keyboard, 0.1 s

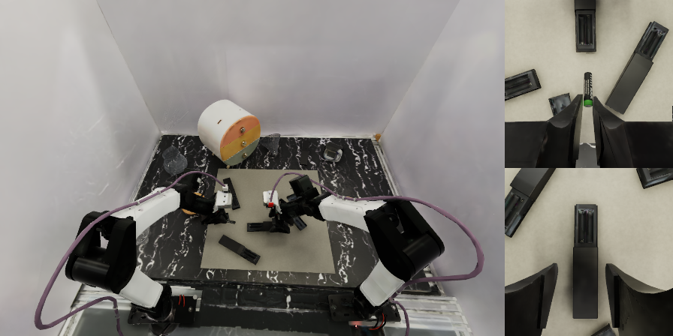R 47 761 350, -82 57 -1, -1 0 100, 56. L -119 732 349, 78 62 -2, 0 -3 -100, 9. Camera 817, -2 78 62, 100 3 0

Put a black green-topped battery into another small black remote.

R> f3 L> d8 f4 s1 l1 x9
